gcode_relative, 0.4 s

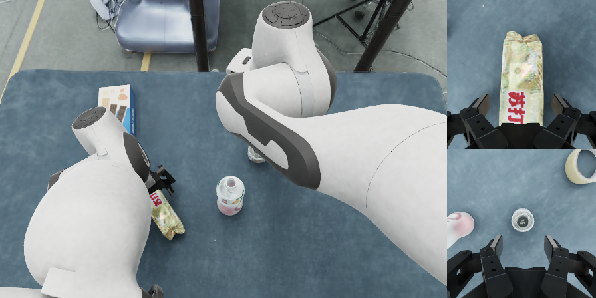R 579 -88 196, 0 0 -100, 85 -53 0, 55. L 415 187 40, -26 -22 -94, -62 79 -1, 85. Camera 215 -7 867, 40 2 -92, 2 -100 -1

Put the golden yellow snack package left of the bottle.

T1 G91 G1 X0.0 Y0.0 Z0.0 A0.0 B0.0 C0.0 S55.7
T2 G91 G1 X-0.4 Y0.9 Z77.9 A0.0 B0.0 C0.0 S85.0
